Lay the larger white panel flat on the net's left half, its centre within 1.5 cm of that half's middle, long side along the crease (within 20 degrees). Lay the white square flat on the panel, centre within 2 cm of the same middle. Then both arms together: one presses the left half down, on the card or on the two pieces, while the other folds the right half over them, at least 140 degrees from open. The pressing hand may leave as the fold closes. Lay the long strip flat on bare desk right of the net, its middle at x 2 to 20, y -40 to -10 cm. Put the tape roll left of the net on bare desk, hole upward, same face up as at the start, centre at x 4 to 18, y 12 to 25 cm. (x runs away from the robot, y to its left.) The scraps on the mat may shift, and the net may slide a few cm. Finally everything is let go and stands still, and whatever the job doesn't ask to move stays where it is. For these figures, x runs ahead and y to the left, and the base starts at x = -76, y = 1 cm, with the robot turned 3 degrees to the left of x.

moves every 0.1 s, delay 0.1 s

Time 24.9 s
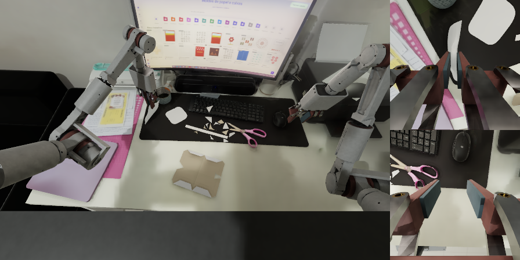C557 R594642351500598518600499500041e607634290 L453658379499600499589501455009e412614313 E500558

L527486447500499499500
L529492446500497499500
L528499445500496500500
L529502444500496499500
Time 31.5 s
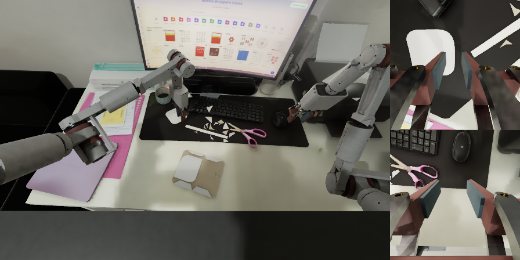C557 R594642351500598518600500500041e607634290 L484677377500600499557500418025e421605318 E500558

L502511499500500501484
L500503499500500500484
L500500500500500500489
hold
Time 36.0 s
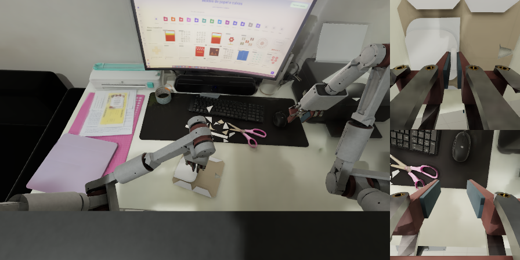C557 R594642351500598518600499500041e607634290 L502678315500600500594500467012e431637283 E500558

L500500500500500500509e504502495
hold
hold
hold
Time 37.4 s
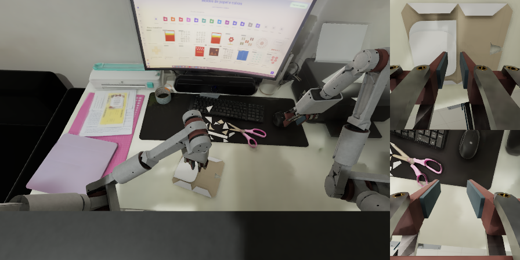C557 R587646347499599516599499515041e605637286 L500672316509600496594490466015e428638281 E500558

R458521469497477498500 L482505507492499478493
R456522467497476498500 L481511506492499479495
R456522466497476498500 L484514506493499481500
R456522466497476498500 L488511504495499487495
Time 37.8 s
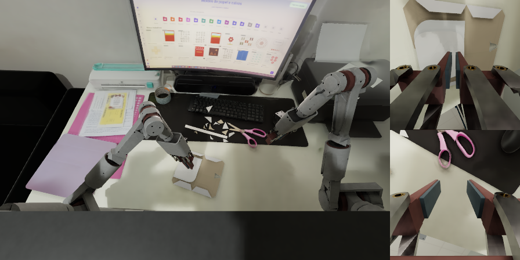C557 R569655333497599511587497549041e600642278 L495675318540590485585457469004e414644274 E500558

R456522467496476498500 L491508502496498492500
R457522467496476498500 L496504501498499497500
R456522466497476498500 L497502501e493499503
R457522467497476498500 Le493498504
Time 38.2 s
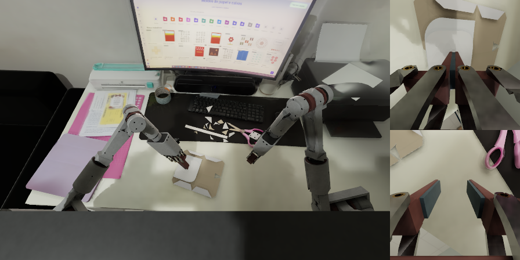C557 R551665319497600505564498577041e595645271 L493677318547587483582450472000e408646270 E500558

R458521468497476498500
R465518473497481498500
R471514477498484498500
R481509485499490499500
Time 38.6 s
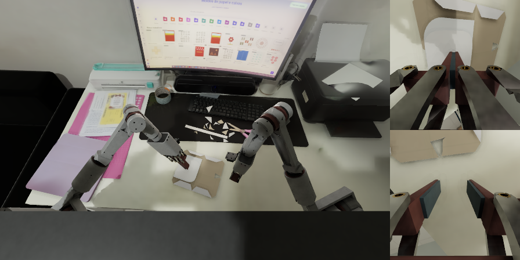C557 R536672308500600501539500592041e590647268 L492677319546587483582451472000e407646271 E500558

R490505492499495500500
R496502497
hold
hold
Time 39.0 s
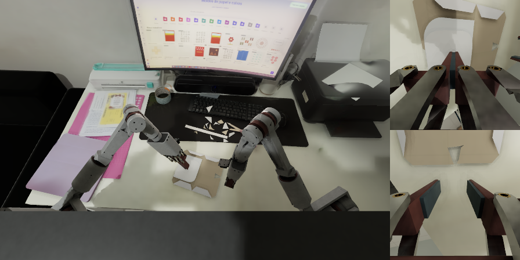C557 R533674305500600500534500594041e589647267 L493677319547587483582451472000e407646271 E500558

hold
L500501499
L500504500
L500506500
L500504499
L500502499
hold
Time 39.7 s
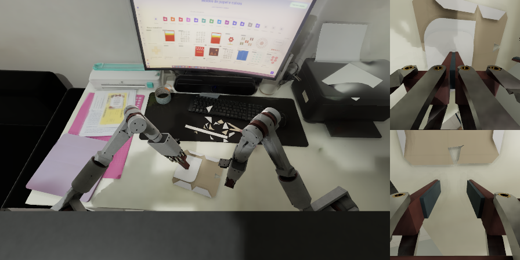C557 R533674305500600500534500594041e589647267 L493679319547587483582450472000e407646270 E500558

hold
hold
L500501500
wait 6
R495505500500499499500
R490510501 L500499500
R492513500500499500500
R495514500
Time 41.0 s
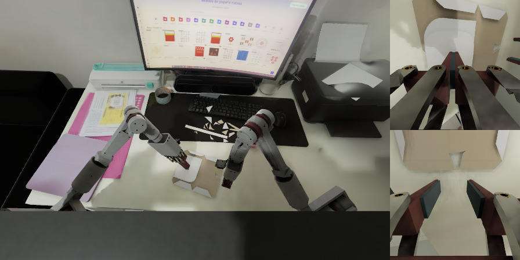C557 R530677306500600500533500594041e588647266 L493679319547587483582450472000e407646270 E500558

R498508499 L500500500
hold
hold
hold
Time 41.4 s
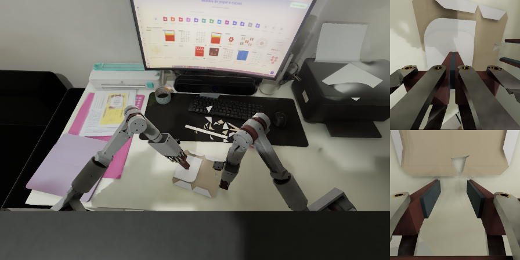C557 R529679306500600500533500594041e588648265 L493679319547587483582450472000e407646270 E500558

R500502500 L500501500
R500504500
R500502500
R500502500 L499499500
R500504500
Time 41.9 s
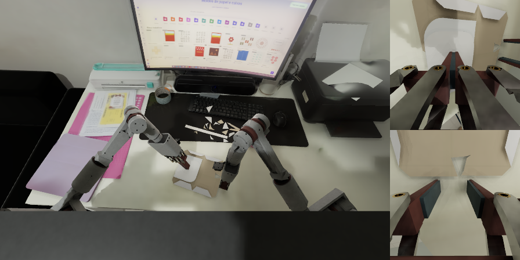C557 R529680306500600500533500594041e588648265 L493679319547587483582450472000e407646270 E500558

R501502500
R500502500
R500504500
R501503500
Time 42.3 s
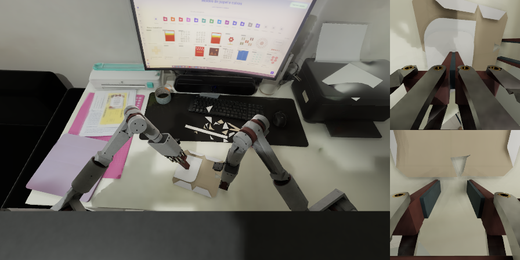C557 R529681306500600500533500594041e589648264 L493679319547587483582450472000e407646270 E500558

R500500500
L500501500
R501500500
R501499500
R500498500
R500498500
hold
R497499501
R493498502
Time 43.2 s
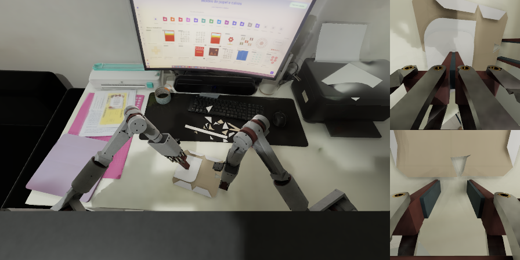C557 R529681306500600500533500594041e588648264 L493679319547587483582450472000e407646270 E500558

R492498502
R493499502
R496496501501500503500 L500499500
R498491501503500506500
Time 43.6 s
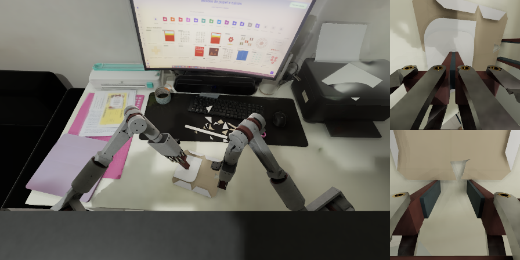C557 R527681306500600500532501595041e588648264 L493679319547587484582450472000e407646270 E500558

R498488501504500510500
R497486501504500512500
R496484502504501513500
R495483502504500513500
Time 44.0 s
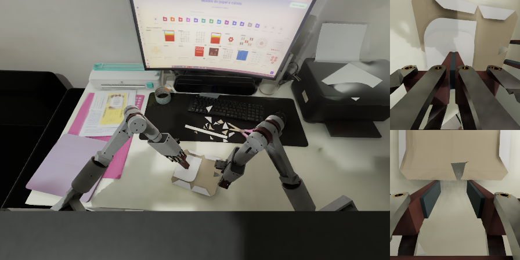C557 R526675307483598506532500595041e593649259 L493679319547587484582451472000e406646270 E500558

R503490499504500511500
R511496496503501509500
R512508496503501508500
R508516497503500509500
